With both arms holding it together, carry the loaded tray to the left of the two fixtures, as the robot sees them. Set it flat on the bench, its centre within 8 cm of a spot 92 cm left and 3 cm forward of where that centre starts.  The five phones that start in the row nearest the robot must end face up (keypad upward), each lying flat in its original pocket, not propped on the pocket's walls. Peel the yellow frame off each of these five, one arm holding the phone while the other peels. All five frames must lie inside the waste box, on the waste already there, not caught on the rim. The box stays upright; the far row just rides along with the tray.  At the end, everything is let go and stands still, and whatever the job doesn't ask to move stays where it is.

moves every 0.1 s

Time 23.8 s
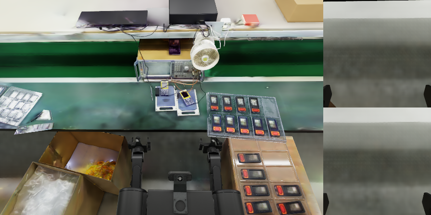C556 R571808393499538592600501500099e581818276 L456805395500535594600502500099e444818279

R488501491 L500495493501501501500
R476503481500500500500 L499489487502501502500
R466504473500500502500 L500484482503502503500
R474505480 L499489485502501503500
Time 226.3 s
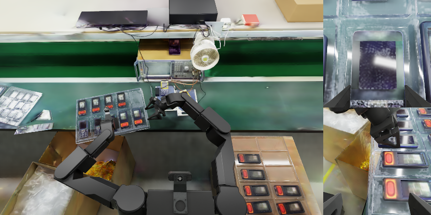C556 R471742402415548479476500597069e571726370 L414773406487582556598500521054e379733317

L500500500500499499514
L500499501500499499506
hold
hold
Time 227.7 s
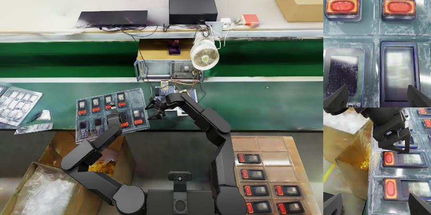C556 R471742402415548479476500597069e571726370 L425764411487580559597498523063e384732328

L514506503503502502500
L512507502502502502500
L513511500
L511510499
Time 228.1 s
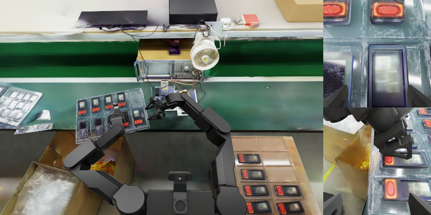C556 R471742402415548479476500597069e571726370 L428766413487578561597498522063e386733330

L509509499
L508508500501501501500
L509509500
L508508499
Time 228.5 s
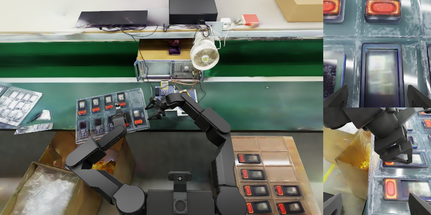C556 R471742402415548479476500597069e571726370 L430768414487578562597498523063e387734332

L506505499
L503504498
L502503498
L502503498
L502503498
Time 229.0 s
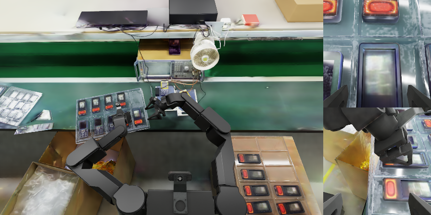C556 R471742402415548479476500597069e571726370 L431768414487577562597499522063e388735332

L503503498
L502502498
L502501499
hold
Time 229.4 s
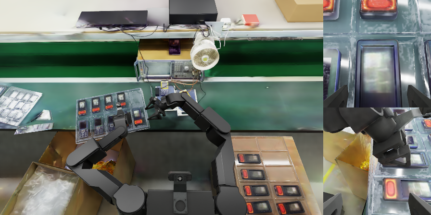C556 R471742402415548479476500597069e571726370 L431769413487578562598499522063e388735332

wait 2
L501502500
L502504501501499501500
L502507500
L504510500
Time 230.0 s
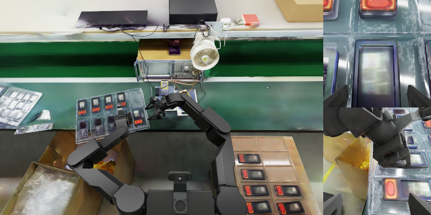C556 R471742402415548479476500597069e571726370 L432770414486576563597500523063e388736333

L504507500
L506505501
L508505501
L509504502
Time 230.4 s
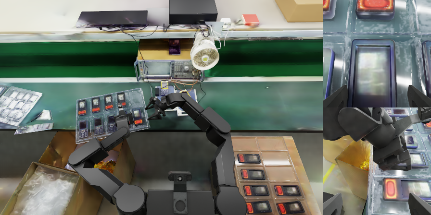C556 R471742402415548479476500597069e571726370 L433770414485576564597499524064e389736334

L509504502
L511504502
L509499502
L506494501
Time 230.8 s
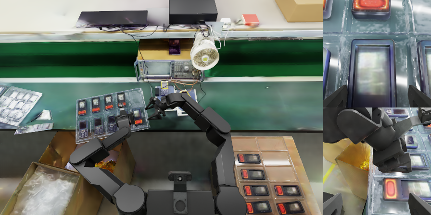C556 R471742402415548479476500597069e571726370 L435770414485576563597500524064e390736336

L501494500
L496495500
L493494500
L490494499
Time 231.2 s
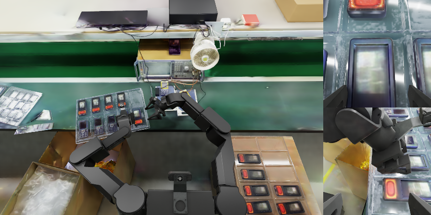C556 R471742402415548479476500597069e571726370 L435770414486577563598501521064e390736336

L491495499
L491495499
L493494499
L493494500
L493494500
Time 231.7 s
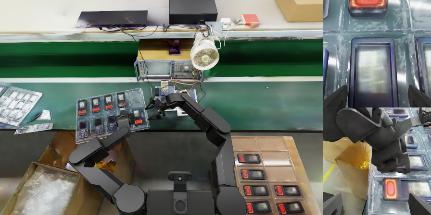C556 R471742402415548479476500597070e571726370 L435771414486577562598501521064e390736335

L493495500
L494494500
L497496501
L499496501
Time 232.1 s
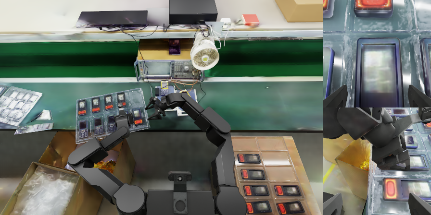C556 R471742402415548479476500597070e571726370 L433770414486577562598500522064e389735334

L500497501
L499498501
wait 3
L502502501
L504503501
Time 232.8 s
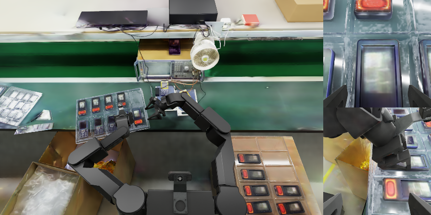C556 R471742402415548479476500597070e571726370 L433769414486577563597500522064e389735334

L505507501
L504509501
L504509500
L504511499
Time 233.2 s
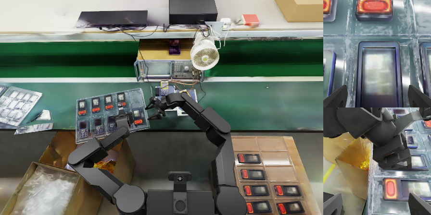C556 R471742402415548479476500597070e571726370 L433769414485576564597500523064e389735334

L504514499
L505514499
L506512500
L506510500
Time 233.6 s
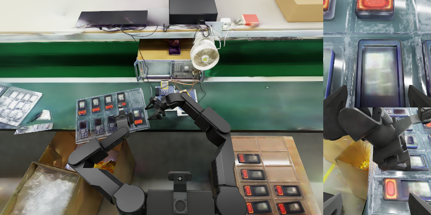C556 R471742402415548479476500597070e571726370 L433771414485576564597500523064e389736334

L506509500
L506508500
L506508500
L505508500
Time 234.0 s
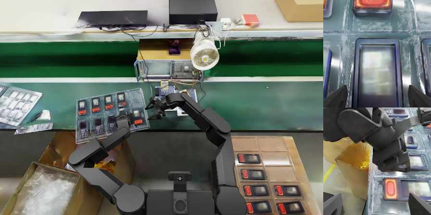C556 R471742402415548479476500597070e571726370 L434771414485576563597500523064e389736334

L503507500
L500504500
hold
hold
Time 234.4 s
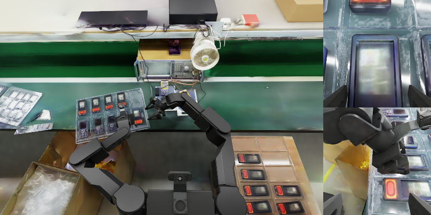C556 R471742402415548479476500597070e571726370 L434773414486577563597500522064e390737335

hold
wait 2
L501500500499499500478
L500500500500499500478
L501498501500501500490
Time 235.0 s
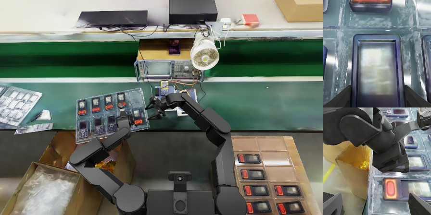C556 R471742402415548479476500597070e571726370 L434773414486577562597500523054e390737335

L501499500500500500490
L499499500500499500490
L501477499500503500490
L502456498501506500490
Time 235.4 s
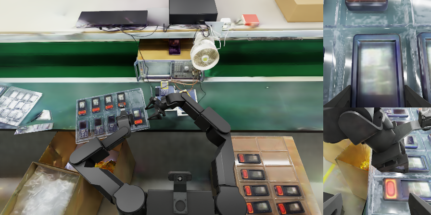C556 R471742402415548479476500597070e571726370 L436770414488578561598500520054e389736335

L502457498504512500490
L501474492504517499490
L499489488502517499490
L501492487501518499490
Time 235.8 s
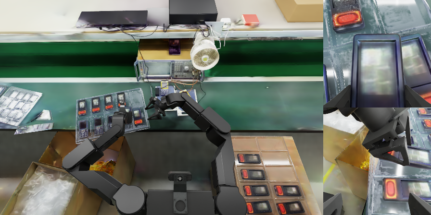C556 R471742402415548479476500597070e571726370 L439760412505576564600499493054e385732328

L503490488502518499490
L500489489502517499490
L500491489502517499490
L497491492502516499490
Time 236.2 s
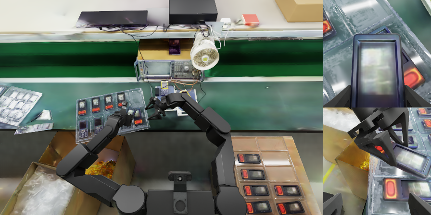C556 R471742402415548479476500597070e571726370 L443757408526575561593498463054e381731320

L494492492501515499490
L493491494501515499490e494502485
L495491494501516498490e496503489
L496492495501515498490
